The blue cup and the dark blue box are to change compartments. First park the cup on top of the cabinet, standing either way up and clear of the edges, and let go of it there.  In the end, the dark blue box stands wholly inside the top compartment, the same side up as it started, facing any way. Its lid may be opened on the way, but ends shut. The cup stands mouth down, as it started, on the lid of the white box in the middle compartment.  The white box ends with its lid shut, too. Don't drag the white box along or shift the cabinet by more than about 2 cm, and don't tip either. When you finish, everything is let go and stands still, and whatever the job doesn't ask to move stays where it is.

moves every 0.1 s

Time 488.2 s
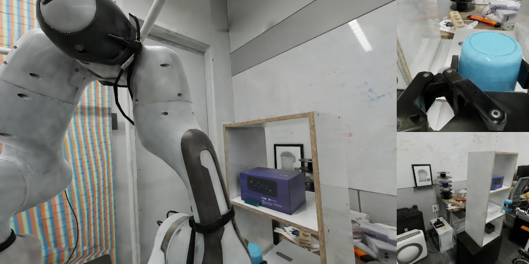C497 R537589369569526567569501428066e464455322

R525544515
R532539522
R538532527
R541525531
R544518534
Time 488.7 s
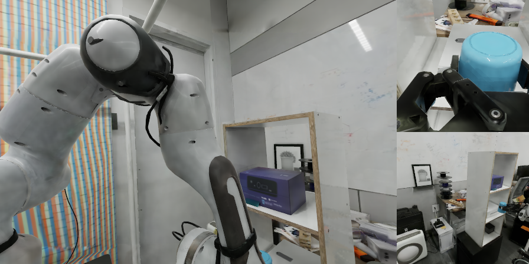C497 R545598375570525567569501428066e473465325

R544515535
R543513534
R544512534
R544511533
R542512532
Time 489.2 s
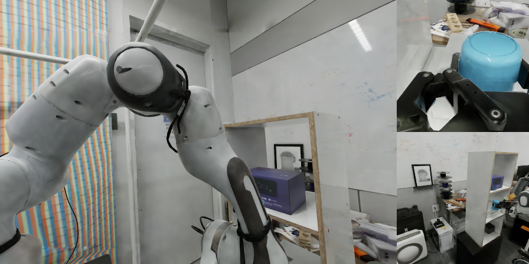C497 R560600388570524568570499428066e477472331

R532512524
R528513521
R525513518
R525513516
R523512516
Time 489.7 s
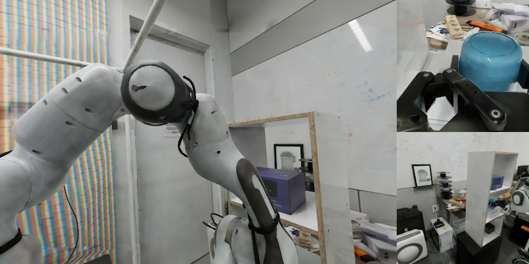C497 R568601394570524568570499428066e480476334

R520511515
R517510513
R514512510e509517499
R512514508e509517497
R511515507
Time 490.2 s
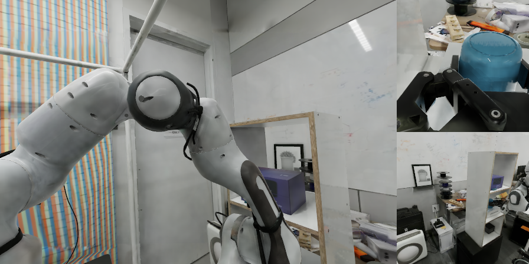C497 R572603398569524568570500429066e481479335

R511516505
R510514503
R509511502
R508509502
R507507502
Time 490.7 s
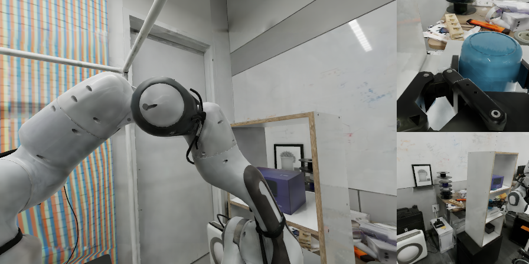C497 R573605399570524568570500428066e482482335

R506506502
R505505501
R503504501
R501503500
hold
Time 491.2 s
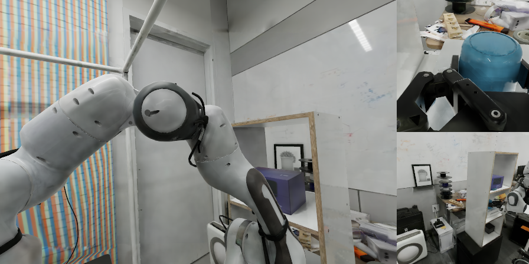C497 R575607399570524567569500428066e483484335

hold
R498500500
R498500500
hold
hold
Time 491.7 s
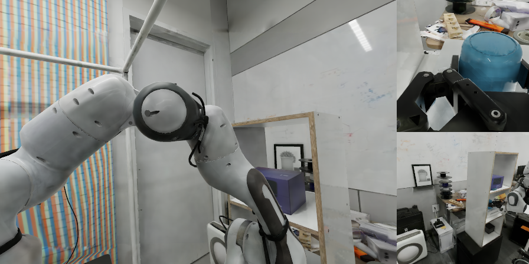C497 R575607399570524567570500428066e483484335

hold
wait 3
R499500500500500501521
R499500500500500501521
R499500500500500501521
R499499501501501500515
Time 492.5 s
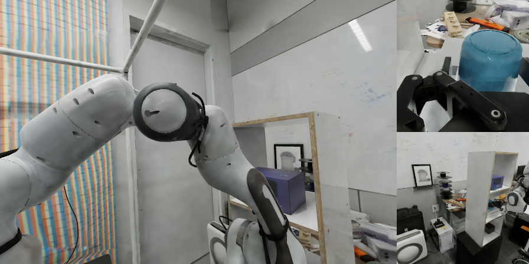C497 R575607399569525568570500428085e483484335

R499498501501501500505
hold
hold
hold
R501498499
R501498499
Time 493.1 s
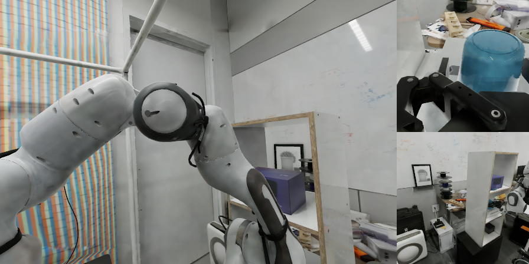C497 R574607399569525568570500428087e483484335

R501498499
hold
R490497491
R480496482
R471493472
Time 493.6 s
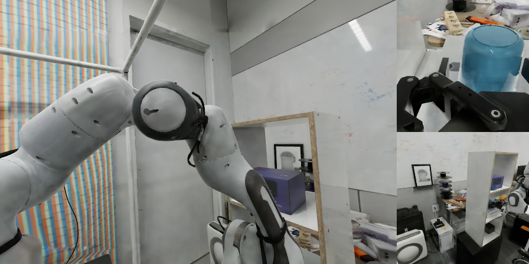C497 R573608398570525567569501428087e483484334

R465490465
R473489472
R471484473499498498500
R468481474499497498500
R468480474499497498500
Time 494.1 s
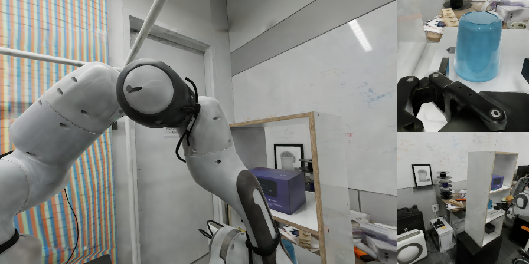C497 R562606387571525566568502426087e481477329

R466479472499497498500
R468479474499497497500
R471479476499497497500
R474481480499497498500
R480484485499498498500
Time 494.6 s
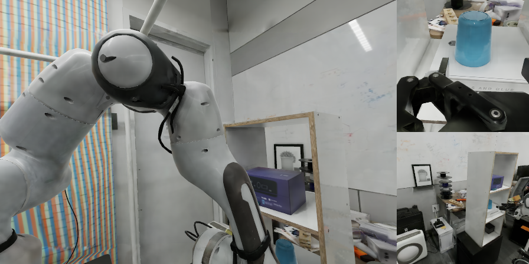C497 R553601378571525566568502427087e477470325

R483486488499498498500
R486487491499497498500
R488489492499497497500
R490489492499497497500
R490490491499498497500
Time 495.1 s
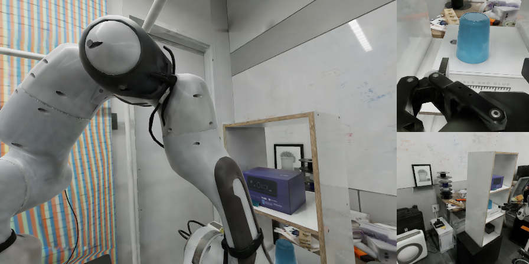C497 R549599375571525566568502427087e474466324

R490491491499498498500
R490491492499497498500
R493491494500497498500
R495492496500497498500
R497493497500498498500
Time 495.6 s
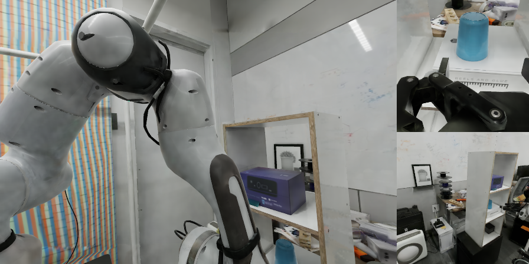C497 R547598373571526566568502427087e473465323

R498494498500498498500
R498495498500498498500
R499495498500498498500
R499496498
R499497498
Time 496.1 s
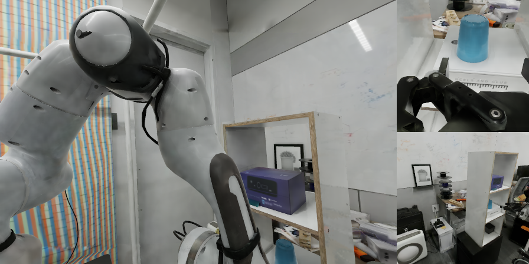C497 R547597372570525567569501428087e473464322

hold
hold
hold
hold
hold
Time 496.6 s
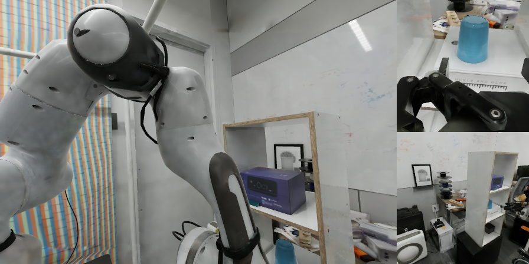C497 R546596372570524567569501428087e472464322

hold
hold
hold
hold
hold
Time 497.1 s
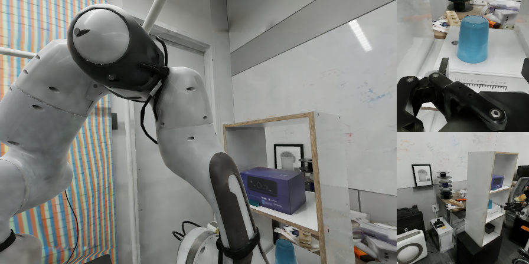C497 R546596372570524567569500428087e472464322

hold
hold
hold
hold
hold
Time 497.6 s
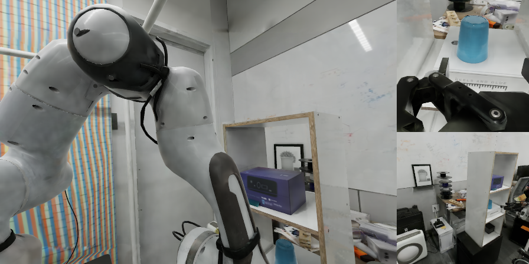C497 R546596372570524567569500428087e472464322

done
